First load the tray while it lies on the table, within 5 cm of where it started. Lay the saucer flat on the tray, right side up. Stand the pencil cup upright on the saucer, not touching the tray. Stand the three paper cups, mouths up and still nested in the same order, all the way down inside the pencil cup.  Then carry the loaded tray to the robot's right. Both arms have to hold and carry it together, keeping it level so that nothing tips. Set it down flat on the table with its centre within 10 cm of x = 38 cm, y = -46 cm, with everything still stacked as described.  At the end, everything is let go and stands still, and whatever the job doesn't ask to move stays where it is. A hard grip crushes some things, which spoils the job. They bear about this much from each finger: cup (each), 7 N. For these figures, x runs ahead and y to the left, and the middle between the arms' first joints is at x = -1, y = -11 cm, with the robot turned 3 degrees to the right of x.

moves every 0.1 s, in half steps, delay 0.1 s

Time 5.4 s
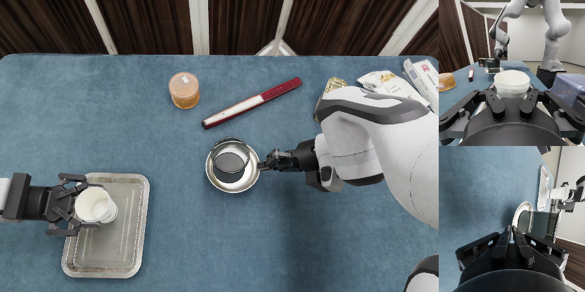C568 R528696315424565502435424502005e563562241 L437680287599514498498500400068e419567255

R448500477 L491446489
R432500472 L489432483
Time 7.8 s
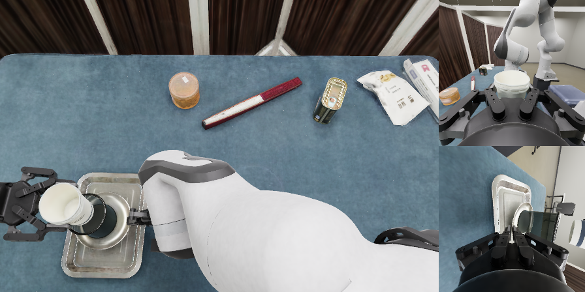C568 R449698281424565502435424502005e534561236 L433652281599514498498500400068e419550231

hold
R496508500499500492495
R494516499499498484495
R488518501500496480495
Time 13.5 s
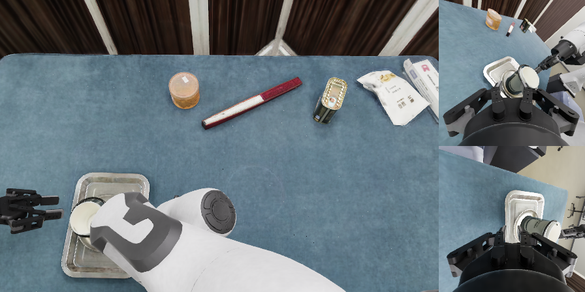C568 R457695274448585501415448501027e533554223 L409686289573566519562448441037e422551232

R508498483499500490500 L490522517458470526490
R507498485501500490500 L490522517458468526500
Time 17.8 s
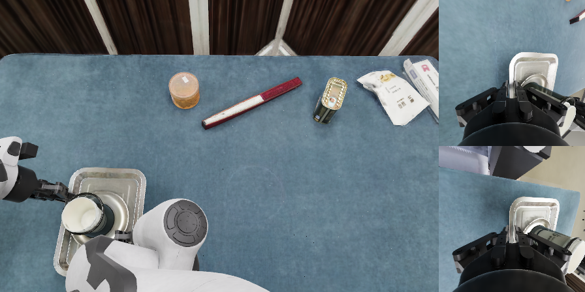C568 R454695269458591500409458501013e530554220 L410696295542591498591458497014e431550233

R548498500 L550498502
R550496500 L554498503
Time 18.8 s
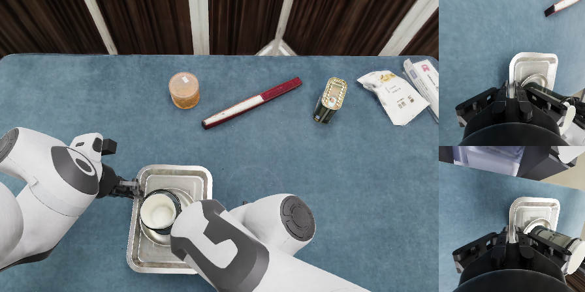C568 R502696271458591500409458501013e546546210 L458696297542591498591458497014e441548227

R616496506 L618500508
R618496506 L620500508
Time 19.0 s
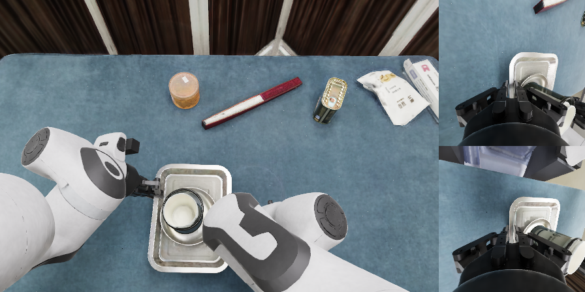C568 R514696272458591500409458501013e549546208 L470695298542591498591458497014e445549227

R618496506 L620500508
R616496504 L620502508
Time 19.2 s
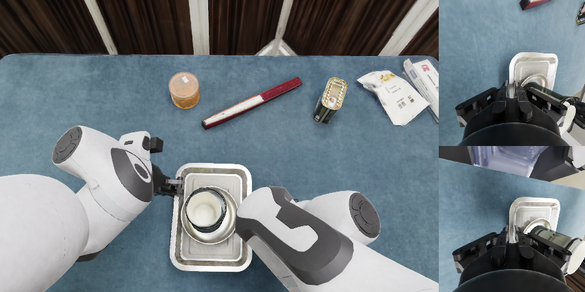C568 R526696273458591500409458501013e553545207 L483695298542591498591458497014e449550227

R616496504 L620502510
R616496506 L620502510
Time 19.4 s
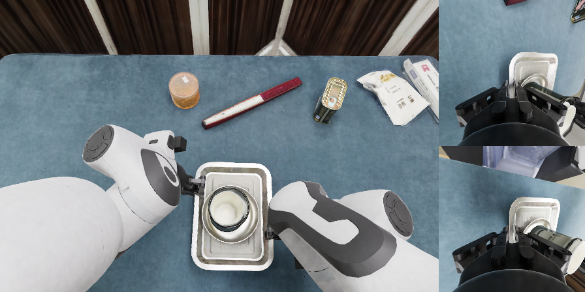C568 R536696273458591500409458501013e555545207 L492695299542591498591458497014e453551228

R616496506 L620502510
R616498506 L618502510
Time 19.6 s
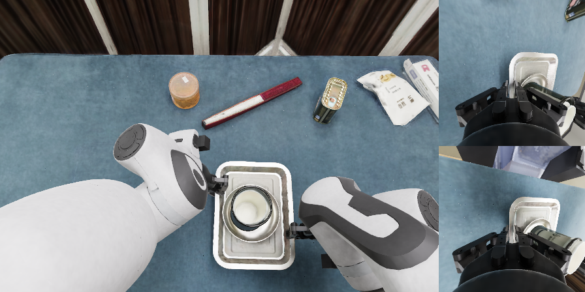C568 R552695274458591501409458501013e559545207 L508695299542591498590458497014e459553229

R616500506 L618504510
R616498508 L619502512
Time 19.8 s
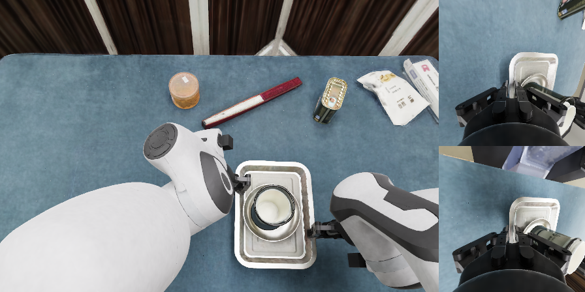C568 R561695274458591501409458501013e562545208 L517695300542591498590457497014e462555230

R616498508 L619502512
R614498508 L617502512
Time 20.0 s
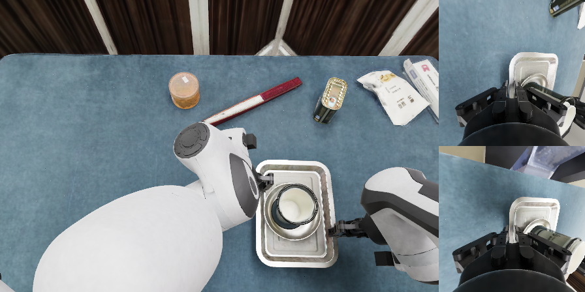C568 R577695275458591501409458501013e566546211 L533695300543590498590457497014e469558231

R614500508 L615504512
R614498508 L615502512
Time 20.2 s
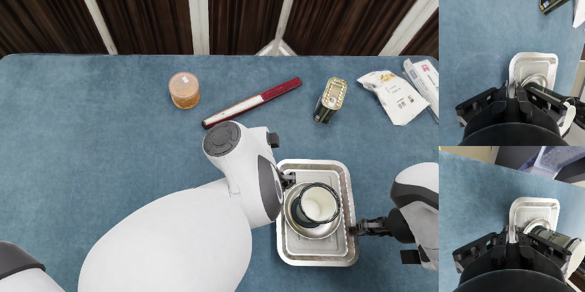C568 R586695275458591500409458501013e569547213 L542696301542591498590457498014e473561232

R600500507 L603504513
R588500506 L591504512
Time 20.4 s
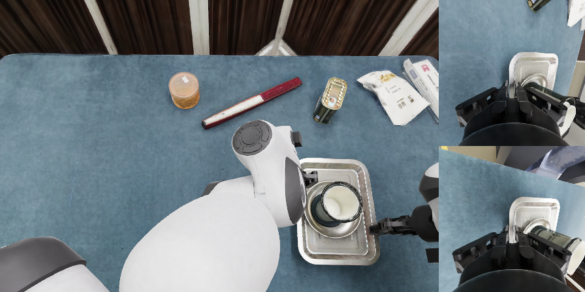C568 R598695276458591500409458501013e572549217 L554696301542591498590457498014e478565232

R550520502 L553524511
R522536502 L525538508
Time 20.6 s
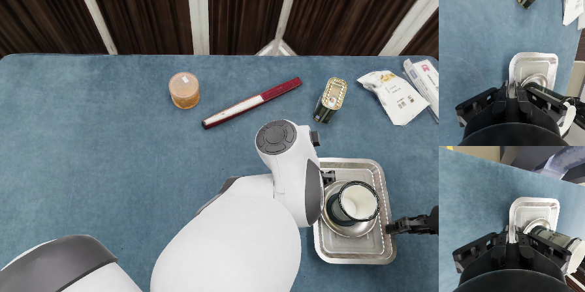C568 R608696276458591500409458501013e576552221 L564697302542591498590458498014e482569233

R498542500 L501546506
R496534502 L499536508
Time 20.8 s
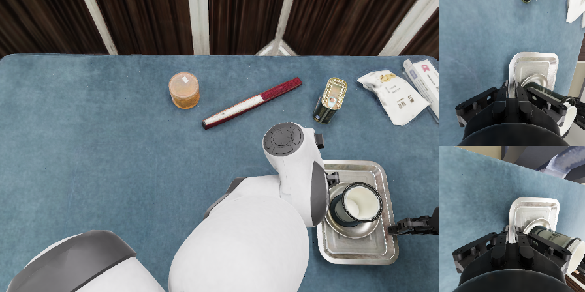C568 R608700276458591500409458501013e577553224 L564701302542591497591458498014e484571234

R498520502 L501522508
R498518500 L501518508
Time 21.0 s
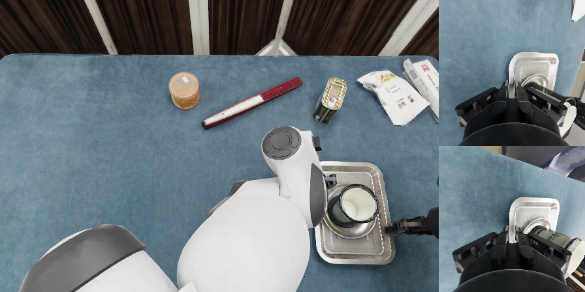C568 R608704276458591500409458501013e578555227 L564704302542591498591458498014e485573235

R498510500 L501512508
L501504506
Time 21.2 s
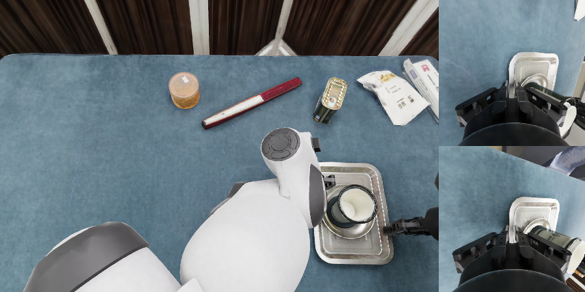C568 R608705277458591500409458501013e579556228 L564706302542591498591458498014e486574236

L499502506
R496500500 L499502506
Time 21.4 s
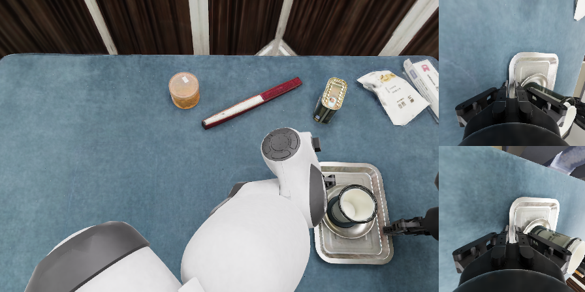C568 R608705277458591500409458501013e579556228 L565706302542591498591458498014e486574236

R496500500 L499502506
R496500500 L499502506
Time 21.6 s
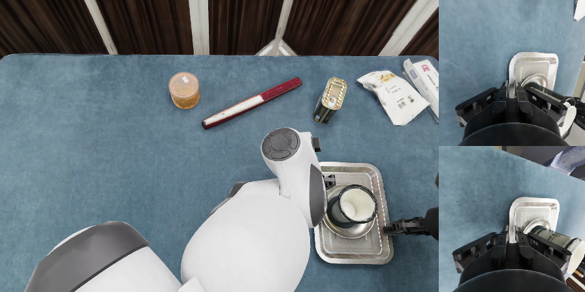C568 R608705277458591500409458501013e579556228 L564706302542591498591458498014e486574236

L500502504
L500502504
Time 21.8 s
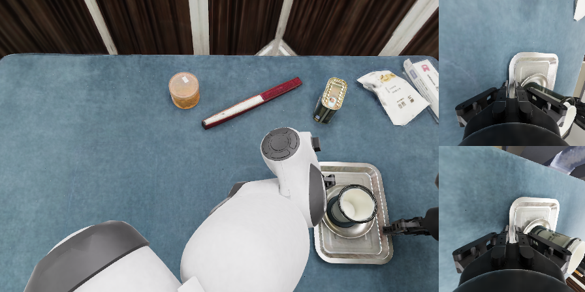C568 R608705277458591500409458501013e579556228 L564706302542591498591458497014e486574236

L500502504
R498498498500500500514 L500502504502500500514
R498498498500500500511 L500502504502500500510
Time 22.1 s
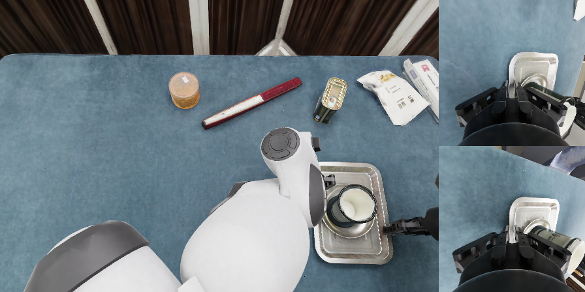C568 R608705277458591500409458501013e579556228 L564706302542591498591458497014e486574236

R498498498500500500511 L500500504502500500510
R506496501500500498509
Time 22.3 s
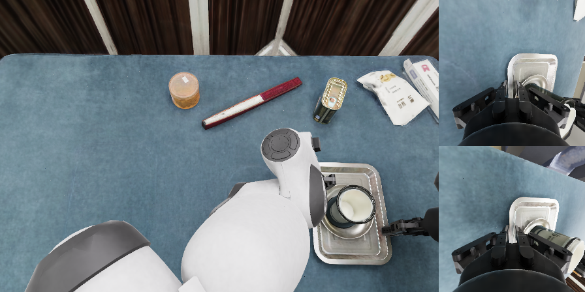C568 R607705276457590500410457501019e579555228 L565706303542591499591458497022e486574236

R516482501 L488482501
R518466500 L482466500
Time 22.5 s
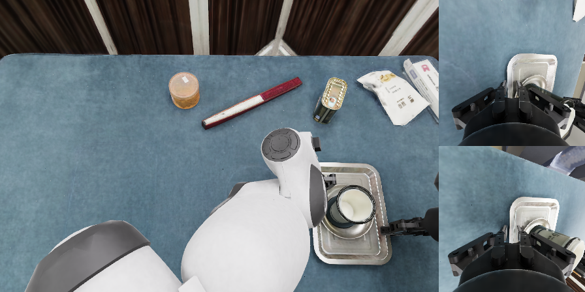C568 R608704277458591500409458500024e578555226 L564705303542591499591458497024e485573236

R528440498 L470438499
R536426499 L462424499
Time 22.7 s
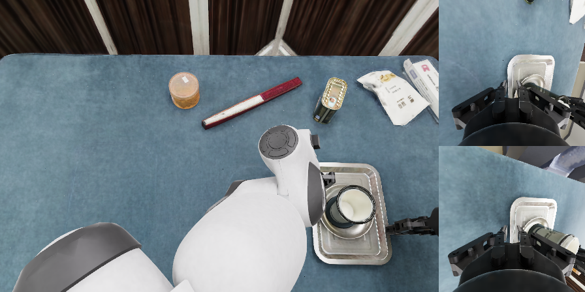C568 R609700277458591501409458500024e578553224 L563701303542591499591458497024e483571235

R534432499 L464434497
R526450498 L472450494
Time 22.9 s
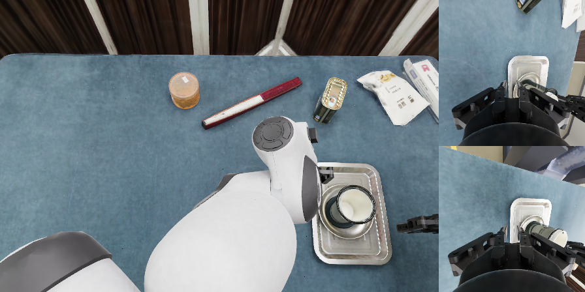C568 R613693277458591501409458500024e577551220 L559693304543590499590457497024e479566233

R510482497 L488480495
R504496498 L496494498
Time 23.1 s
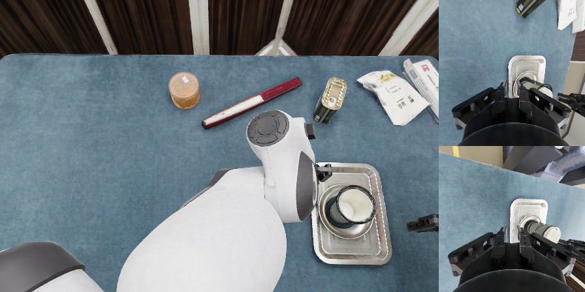C568 R615688277458591501409458500024e577550217 L557689303542591499591458497024e476563231

hold
hold
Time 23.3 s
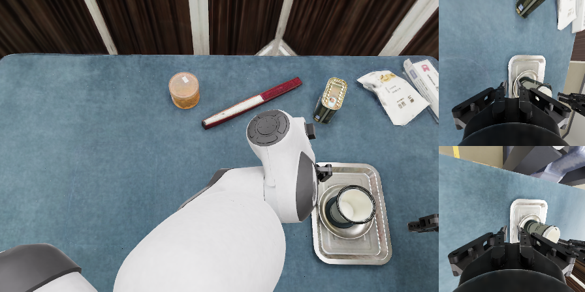C568 R615688276458591501409458500024e577550217 L557689303542591499591458497024e476563231

hold
hold
hold
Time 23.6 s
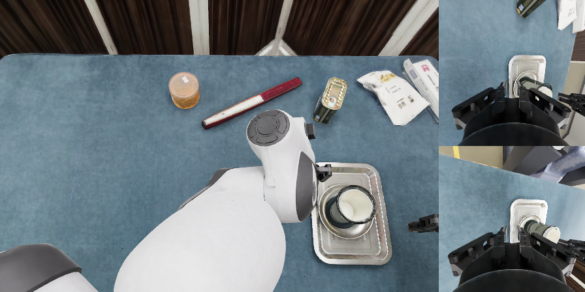C568 R615688276458591500409458501024e577550217 L557689303542591499591458497024e476563231

hold
hold
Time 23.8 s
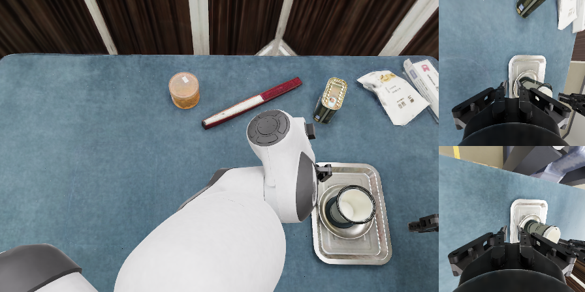C568 R615688276458591500409458501024e577550217 L557689303542591499591458497024e476563231

hold
hold
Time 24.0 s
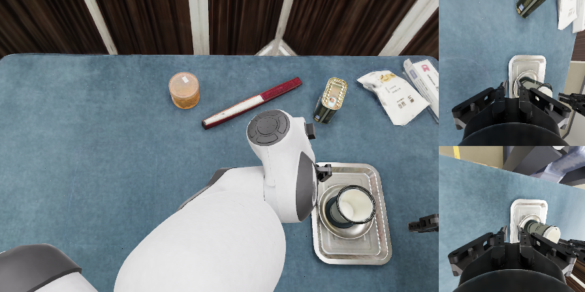C568 R615688276458591500409458501024e577550217 L557689303542591499591458497024e476563231

hold
hold
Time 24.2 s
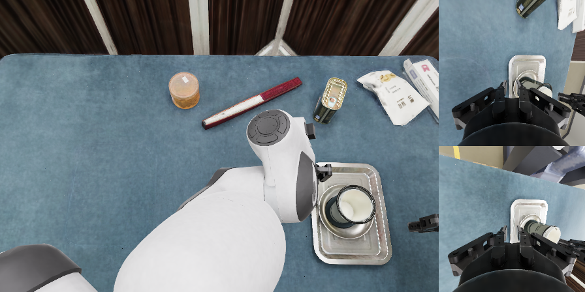C568 R615688276458591500409458501024e577550217 L557689303542591499591458497024e476563231

hold
hold
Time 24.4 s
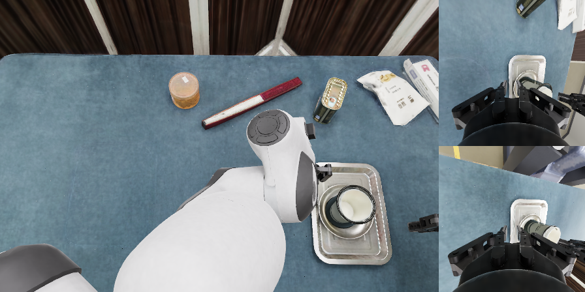C568 R615688276458591500409458501024e577550217 L557689303542591499591458497024e476563231

hold
hold
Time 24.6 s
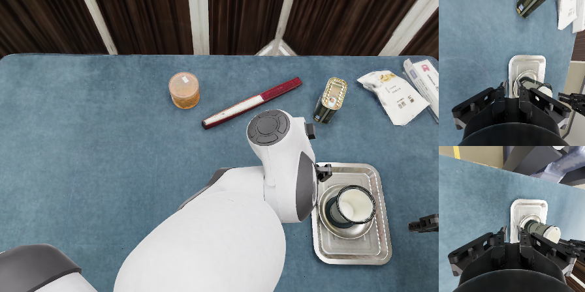C568 R615688276458591500409458501024e577550217 L557689303542591499591458497024e476563231

done
